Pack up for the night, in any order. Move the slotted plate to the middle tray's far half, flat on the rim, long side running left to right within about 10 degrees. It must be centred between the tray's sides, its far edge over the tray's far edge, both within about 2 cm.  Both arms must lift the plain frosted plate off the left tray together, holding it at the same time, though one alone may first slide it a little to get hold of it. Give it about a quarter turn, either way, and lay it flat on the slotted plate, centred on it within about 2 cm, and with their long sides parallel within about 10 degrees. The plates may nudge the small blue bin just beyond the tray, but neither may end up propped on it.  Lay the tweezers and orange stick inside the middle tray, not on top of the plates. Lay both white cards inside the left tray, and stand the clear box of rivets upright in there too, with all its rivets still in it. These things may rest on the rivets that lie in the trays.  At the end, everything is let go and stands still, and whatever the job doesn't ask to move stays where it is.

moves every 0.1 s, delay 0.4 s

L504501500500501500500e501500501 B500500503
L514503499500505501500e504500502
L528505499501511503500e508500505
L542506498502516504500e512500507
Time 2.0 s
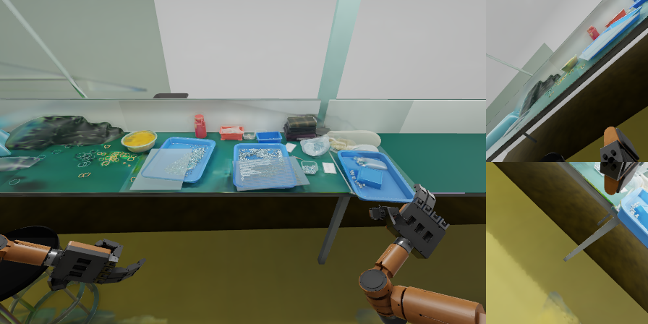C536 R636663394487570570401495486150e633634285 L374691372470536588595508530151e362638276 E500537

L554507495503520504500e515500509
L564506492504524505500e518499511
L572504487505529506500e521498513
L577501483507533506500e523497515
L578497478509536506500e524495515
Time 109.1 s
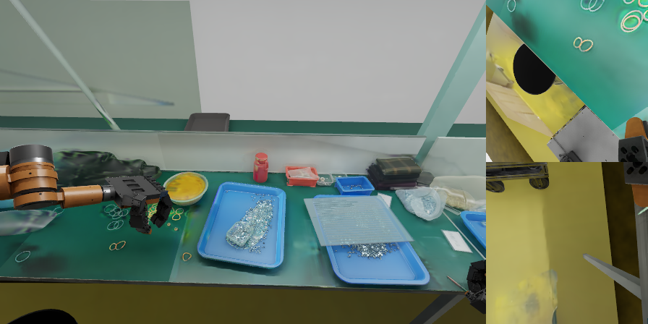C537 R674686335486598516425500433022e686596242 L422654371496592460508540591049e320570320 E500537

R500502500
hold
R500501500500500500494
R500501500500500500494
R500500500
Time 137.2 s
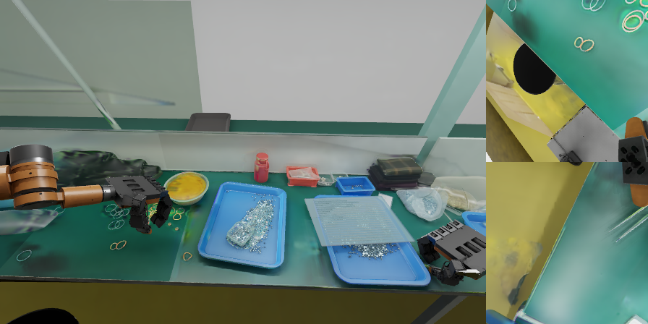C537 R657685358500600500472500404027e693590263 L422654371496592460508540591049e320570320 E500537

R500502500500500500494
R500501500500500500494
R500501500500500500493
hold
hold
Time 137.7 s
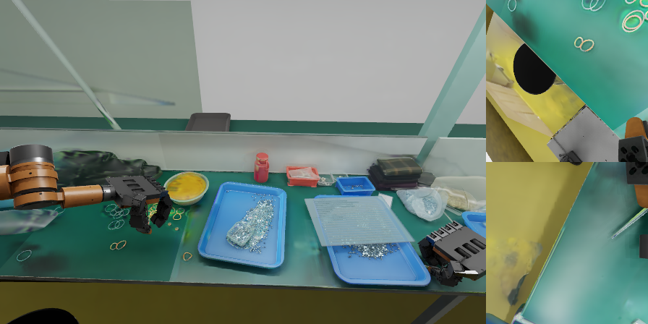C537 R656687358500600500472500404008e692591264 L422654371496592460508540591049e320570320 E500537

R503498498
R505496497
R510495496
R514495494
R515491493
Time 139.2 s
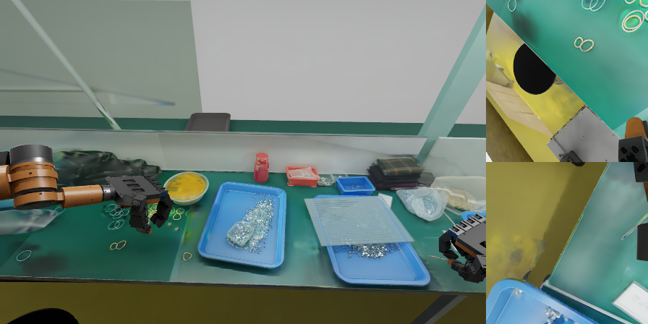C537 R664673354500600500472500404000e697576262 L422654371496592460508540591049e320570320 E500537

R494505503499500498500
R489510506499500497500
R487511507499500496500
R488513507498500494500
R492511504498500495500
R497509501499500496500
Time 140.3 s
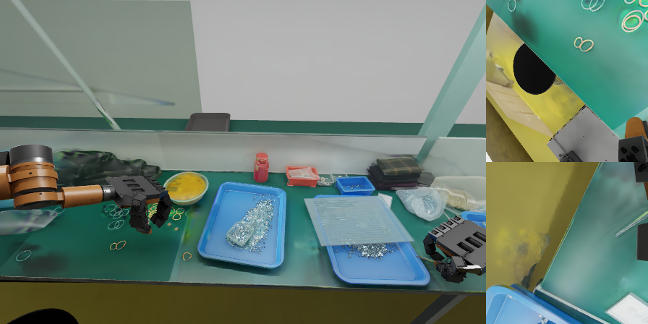C537 R659681357513599497472501404000e696583263 L422654371496592460508540591049e320570320 E500537

hold
hold
hold
R500499500500500500514
R500498500500500500508
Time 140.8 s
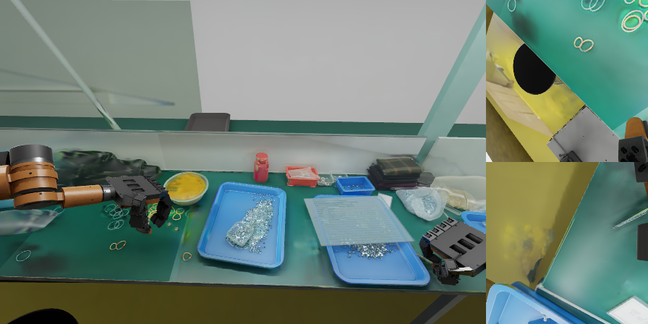C537 R659684357520598494472500404000e695585262 L422654371496592460508540591049e320570320 E500537

R500497500500500500505
R500497500500500500505
hold
hold
hold
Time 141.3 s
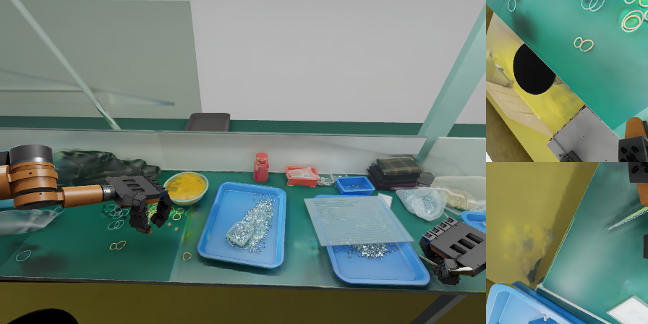C537 R659684357520598494472500404012e695584262 L422654371496592460508540591049e320570320 E500537

hold
hold
hold
R500499500
R500498500
R500498500500500500505
R500498500500500500505
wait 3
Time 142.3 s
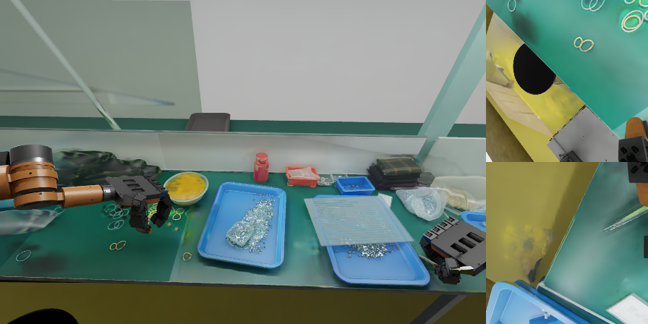C537 R659683357520598494472500404016e695583262 L422654371496592460508540591049e320570320 E500537

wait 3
R500497500
R500494500
R500493500
R500493500
R500496500
hold
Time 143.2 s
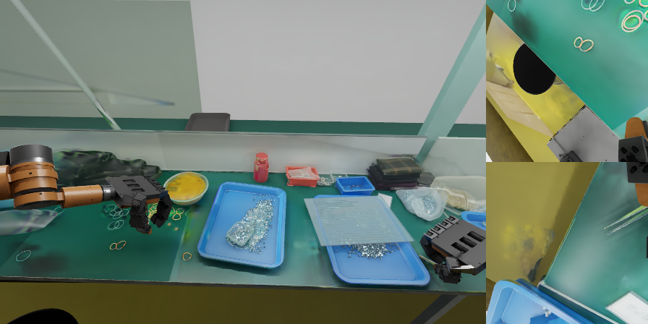C537 R659681357520598494472500404017e696582262 L422654371496592460508540591049e320570320 E500537

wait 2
R500494494500501500500 L494492513502498500500
R501489489500503500500 L488484526504496500500
R502483480499506500500 L485478532506495500500
R502477472499507500500 L483474534507494500500
R501484459499512501496 L480470537508494501500
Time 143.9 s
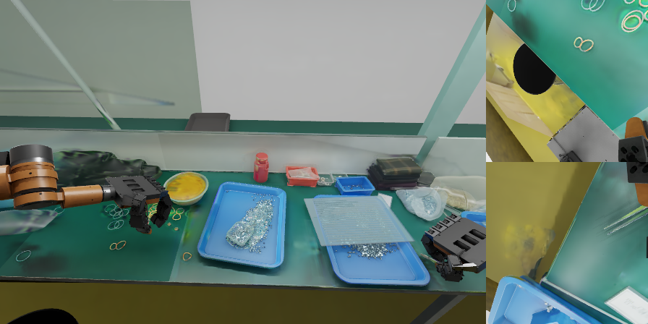C537 R659678356520598495472501404017e696579259 L421653373497592461507539592049e319569320 E500537

R500492449500516501500 L478467539508494501500
R499499443500518502500 L475461541509492500500
R499503441499519501500 L473456542510492500500
R499505441499520501500 L470452540511492500500
R499506441500521502500 L468448540511492500500
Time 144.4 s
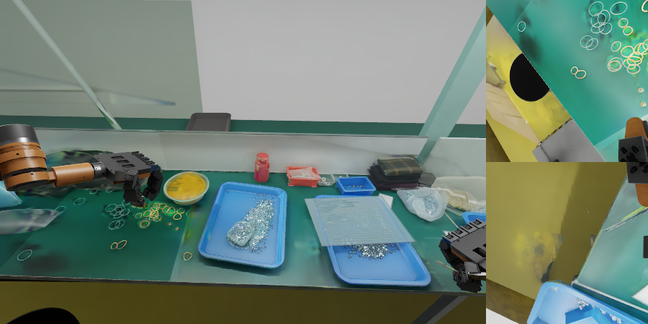C537 R660670341520598491457501410012e695575244 L412640390499596472497528596049e317563318 E500537

R503514448499523501500 L465444538511492501500
R508522456499525500500 L465439536511491499500
R510528468500527501500 L463435533512491499500
R512533476499527501500 L461433529512491499500
R513535482500526501500 L461431524512491500500
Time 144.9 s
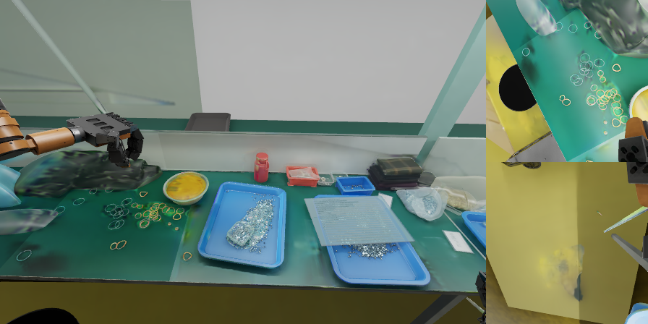C537 R661672309515598485426501433012e677580215 L395613413502600492482508598049e313554315 E500537

R514536485500526500500 L461429520513491500500
R515536488499526500500e476543521 L461428515513492499500
R515536491500526501500e484542530 L461429510512492499500
R515536496500526500500 L463430505511492499500
R516537498500526500500 L464431502511493499500
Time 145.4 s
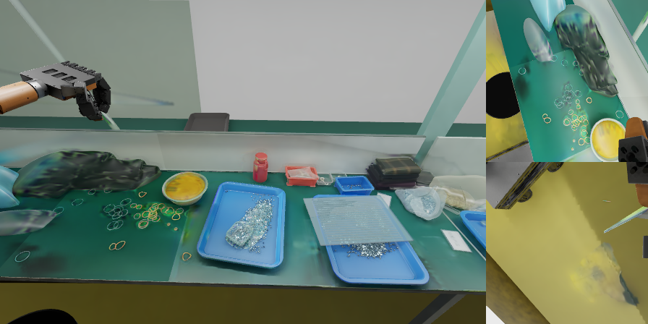C537 R669692292505597478402500479012e652603205 L375580429502599515466487593049e309549309 E500537

R516537501500526501500e488536545 L466434498511493498500
R517538502500526501500e493532553 L468437495511493498500e496482486
R519536505500525500500 L471441492510494499500e496480485
R519536504499525500500 L472450490508494502500
R513526504500519500500 L475451488508495500500
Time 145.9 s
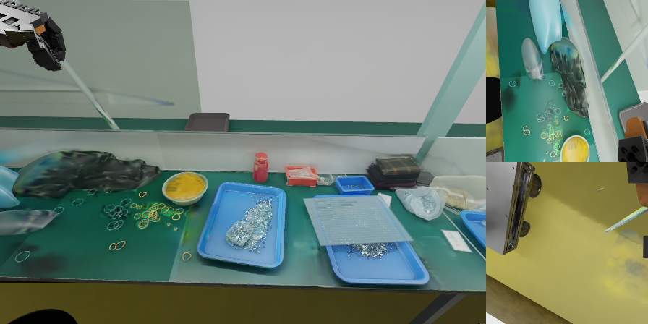C537 R678713287493597477405500531013e640625222 L354542433500593537452468582049e306543302 E500537

R508517504500512500500 L478455488508496499500
R504509502500506500500 L481460488507496499500
L483465488506496499500e500486487
Re505498501 L491481493503498500500e500489491
Re506498501 L497498499
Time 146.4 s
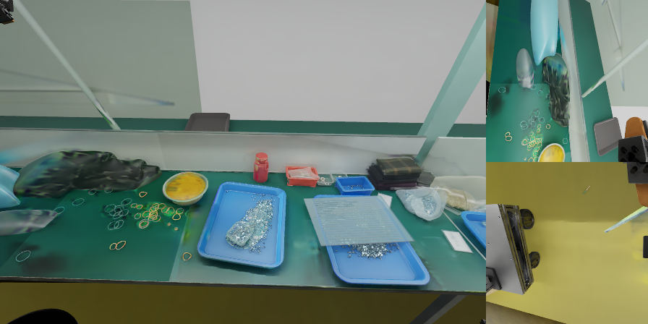C537 R688728290483597482427500569013e636634249 L337506426496584554442454567048e304532294 E500537

hold
hold
hold
hold
hold
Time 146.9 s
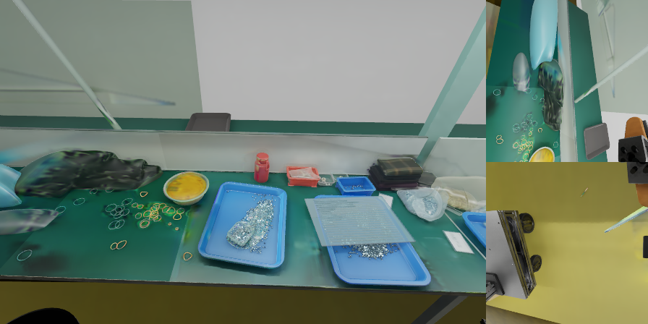C537 R689728290483597483428500570013e637635253 L333497424495581558440451563048e304529291 E500537

hold
hold
hold
R500507500e501507499 L500507500e500508499
R500514500e500514499 L500514500e500515499
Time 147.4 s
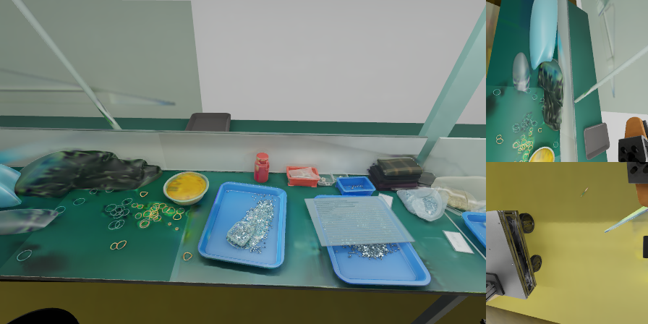C537 R689728290483597483428500570013e637636253 L333497424495581558440451563048e304529291 E500537

R500517500e500517499 L500518500e499518499
R500517500e500517500 L500517500e499518499
R500518500e500517500 L500517500e500518499
R500518500e500517500 L500517500e500518499
R500517500e500517500 L500518500e500518499
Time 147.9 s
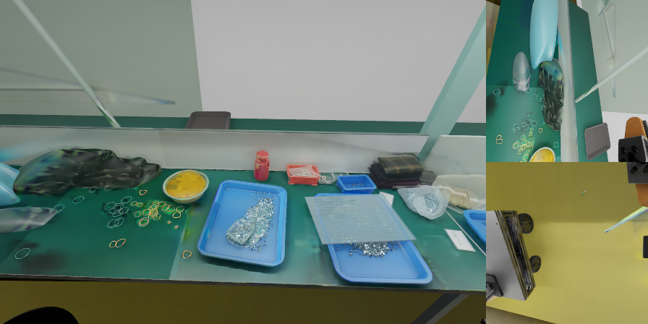C536 R694731290483597483428500570013e642638253 L339500425495581558440451563048e309532292 E500537

R500517500e500517499 L500518500e500518499
R500518500e500517500 L500517500e500518499
R500518500e500517500 L500518500e500518499
R500517500e500517499 L500518500e500518499
R500518500e500517499 L500517500e500518499
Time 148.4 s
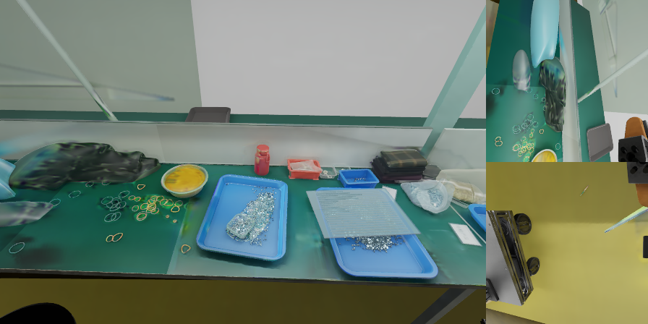C536 R694729291483597483428500570013e642636255 L338498426495581558440451563048e309530293 E500537

R500518500e500517500 L500517500e500518499
R500518500e500517500 L500518500e500518499
R500518500e500517499 L500518500e500518499
R500517500e500517499 L500518500e500518499
R499517500e500517499 L500517500e500518499
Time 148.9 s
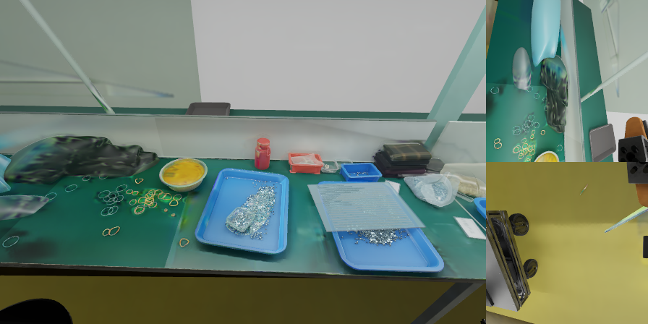C536 R691730290483597483429500570013e639637253 L336499426495581558440451564048e306531294 E500537

R499518500e500517500 L500517500e500518499
R500518500e500517500 L500518500e499518499
R500517500e500517499 L500518500e499518499
R500518500e500517499 L500517500e500518499
R500518500e500517500 L500517500e500518499
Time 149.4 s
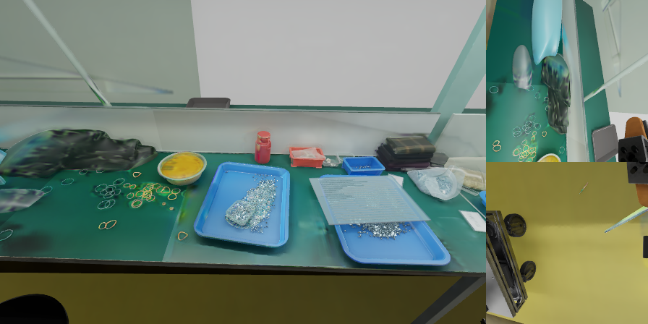C536 R693729291483597483428500570013e641636254 L337497424495581558440451563048e308529292 E500537

R500517500e500517500 L500518500e499518499
R500517500e500517499 L500518500e499518499
R500518500e500517500 L500518500e500518499
R500518500e500517500 L500517500e500518499
R500518500e500517499 L500517500e500518499
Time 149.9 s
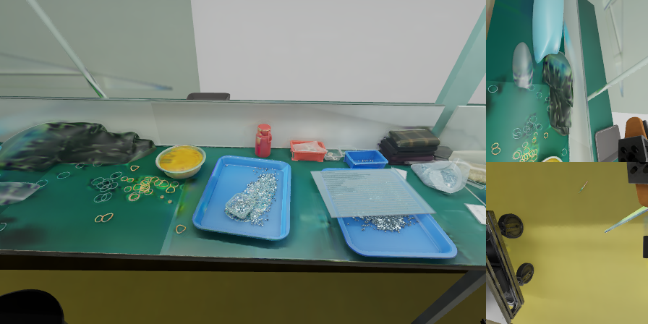C536 R693732293483597482428500569013e642639256 L337500426494581558440451563048e309532293 E500537

R500518500e500517499 L500518500e500518499
R499517500e500517500 L500518500e500518499
R499517500e500517500 L500517500e500518499
R500518500e500517500 L500517500e500518499
R500518500e500517500 L500518500e500518499
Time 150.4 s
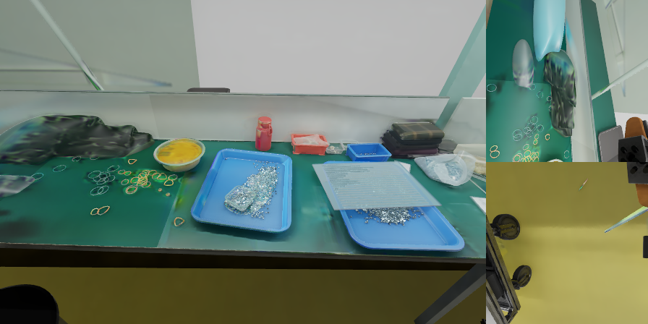C536 R692732289483597483429500570013e640639252 L337500425495581558440451563048e307532292 E500537

R500518500e500517499 L500518500e500518499
R500517500e500517499 L500517500e500518499
R500517500e500517499 L500518500e500518499
R500518500e500517500 L500518500e500518499
R500518500e500517500 L500518500e500518499
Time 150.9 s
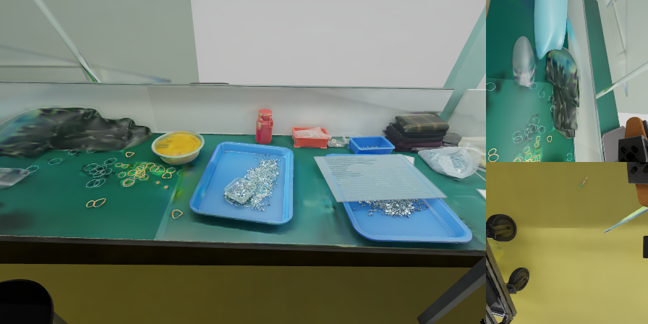C537 R697730288483597482427500569013e646637251 L340498417494581558439451562048e313530284 E500537

R500517500e500517499 L500517500e500518499
R500518500e500517499 L500517500e500518499
R500518500e500517500 L500518500e500518499
R500517500e500517500 L500518500e499518499
R500517500e500517499 L500517500e500518499
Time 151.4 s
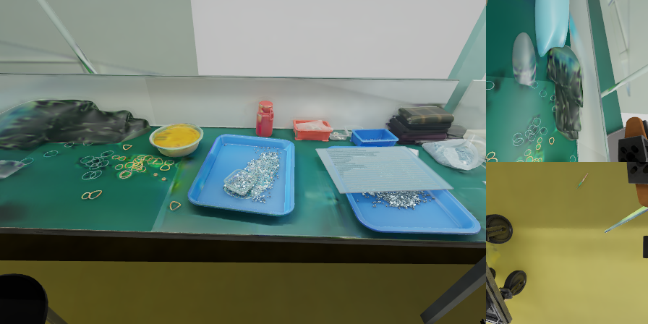C536 R693730292483597483428500570013e641637255 L337498425495581558440451563048e308530292 E500537

R500518500e500517500 L500517500e500518499
R500518499e500517500 L500518500e500518499
R500518500e500517499 L500518500e500518499
R500518500e500517500 L500518500e500518499
R500517500e500517500 L500518500e500518499
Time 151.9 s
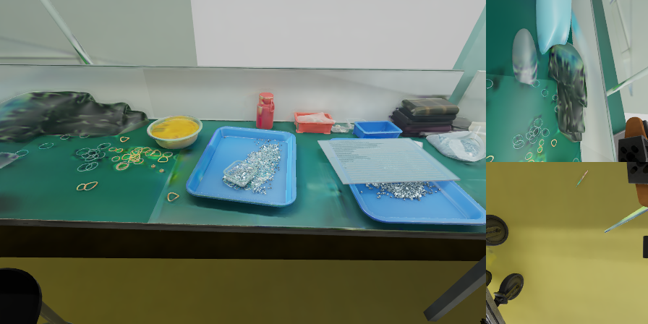C536 R695730294483597483428500570013e644637257 L339498427495581558440451563049e310530294 E500537

R500517500e500517499 L500517500e500518499
R500518500e500518500 L500517500e500518500
R500518500e500517500 L500518500e500518499
R500517500e500517500 L500518500e500518499
R500517500e500517499 L500517500e500518499
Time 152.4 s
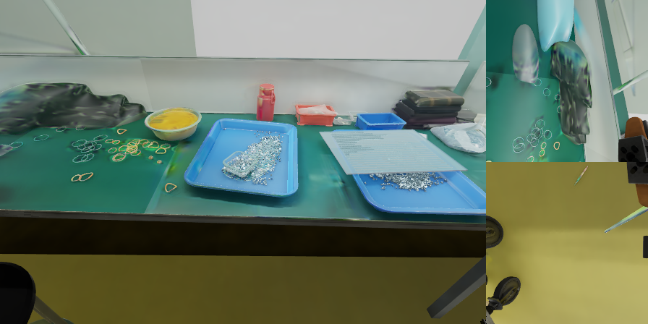C537 R694733291483597483428500569013e643640254 L338502423494581558439451563049e309534290 E500537

R500518500e500517500 L500517500e500518499
R499518500e500517500 L500518500e500518499
R499517500e500517500 L500517500e500518499
R500512500e500511499 L500512500e500512499
R500506500e500505499 L500506500e500506499
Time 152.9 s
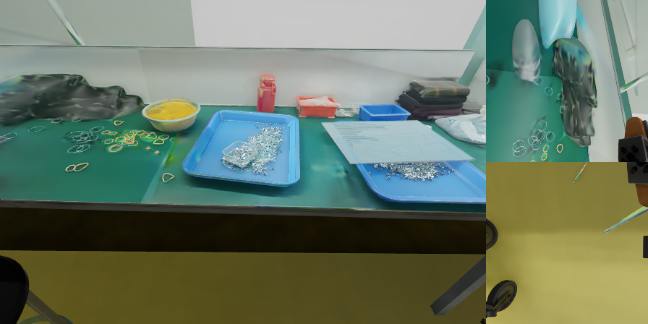C536 R693727289483597483429500570013e641634253 L338496425495581558440451563049e308527293 E500537

R500503500e501503499 L500502500e500503499
R500503500e501504498 L500502500e500503499
R500503500e501505497 L500503500e500504499
R500503500e502506497 L500503500e501504499
R500502500e503507496 L500503500e501504499
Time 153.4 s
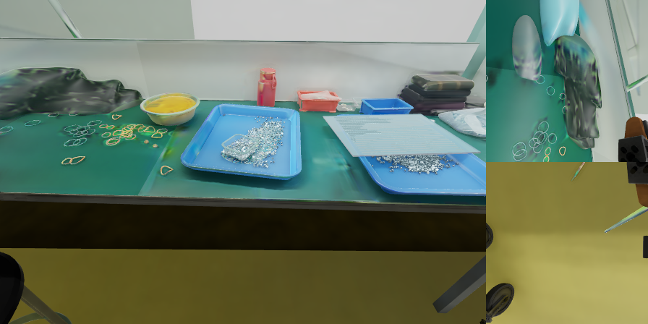C536 R694729293483597483428500570013e642635257 L339497427495581558440451563049e309529295 E500537

R500504500e501505498 L500505500e500504499
R500503500e500503499 L500502500e500503499
R500503500e501504499 L500503500e500503499
R500503500e501505498 L500503500e500504499
R500503500e501505497 L500503500e501504499
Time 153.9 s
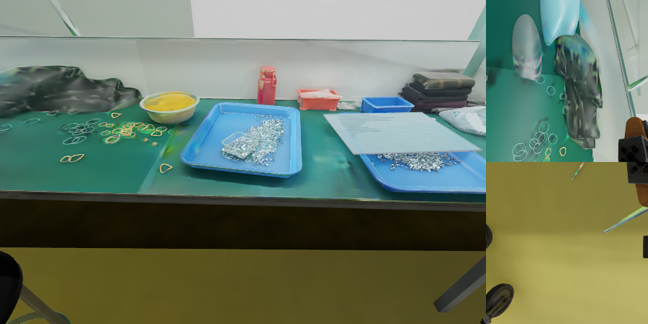C536 R688728294483597483428500570013e636635258 L332497429495581558440451563049e303529296 E500537

R499503500e502506497 L500502500e501503499
R499503500e503507496 L500502500e501503499
R500504500e501505498 L500506500e500505499
Re501502499 L500502500e500503499
Re501502498 Le500501499
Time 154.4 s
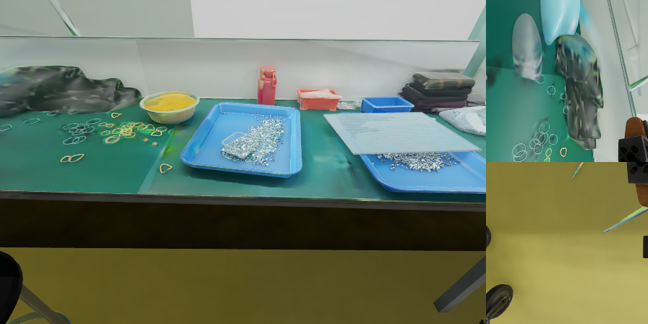C536 R688730294483597483428500570013e635635258 L332498428495581558440451563048e303530296 E500537

Re501502498 Le500501499
Re501502498 Le500501499
Re501502498 Le500501499
hold
hold
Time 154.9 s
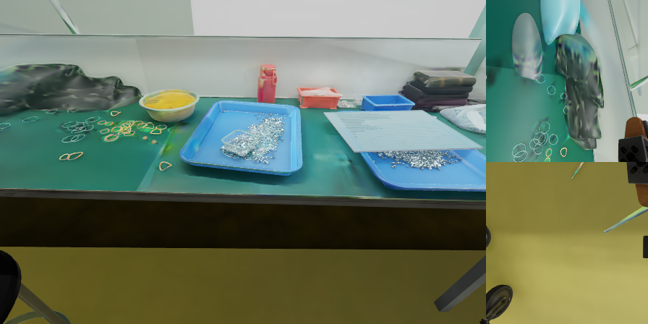C536 R688729295483597483428500570013e636636258 L332497429495581558440451563048e303530296 E500537

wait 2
R500508500e500507500 L500508500e500509500
R500515500e500514500 L500515500e500516500
R500518500e500518499 L500517500e500518499
R500518500e500518499 L500517500e500517499
R500517500e500517500 L500518500e500518499
R500517500e500517500 L500518500e499518499
R500518500e500517500 L500517500e500518499
R501518500e500517499 L500518500e500518499
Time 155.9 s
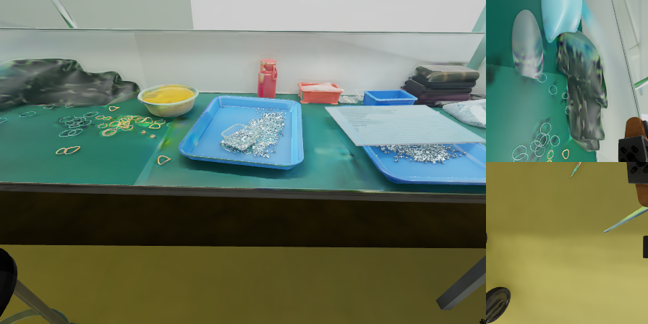C537 R691731290483597483429500570013e639637254 L337499427495581558440451564049e306531295 E500537

R500517500e500517499 L500518500e500518499
R500517500e500517499 L500518500e500518500
R500518500e500517500 L500517500e500518500
R500518500e500517500 L500517500e500518499
R500517500e500517499 L500517500e500518499
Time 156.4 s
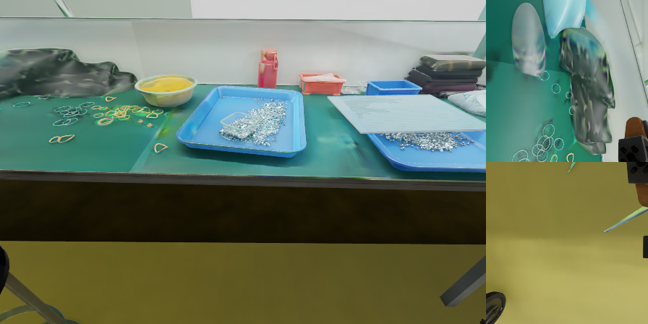C536 R691729292483597482428500569013e640635255 L334497423494581558439451563049e306530290 E500537

R500517500e501517499 L500518500e500518499
R500518500e501517500 L500518500e500518499
R500518500e500517500 L500518500e500518499
R500517500e500517499 L500517500e500518499
R500517500e500517499 L500517500e500518500
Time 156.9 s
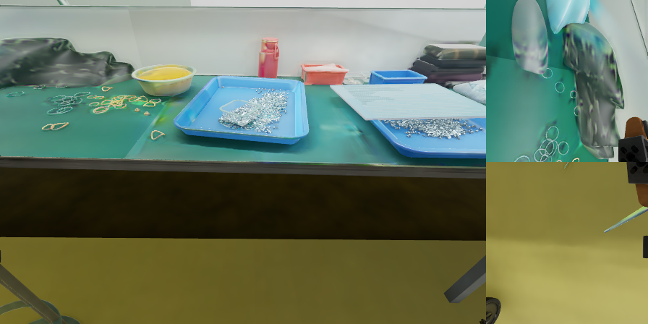C536 R695731292483597482428500570013e644638255 L339500425495581558440451563049e311532292 E500537

R500518500e500517500 L500518500e499518499
R500518500e500517500 L500518500e500518499
R500517500e500517499 L500517500e500518499
R500517500e500517499 L500517500e500518499
R500512500e500511500 L500512500e500512499
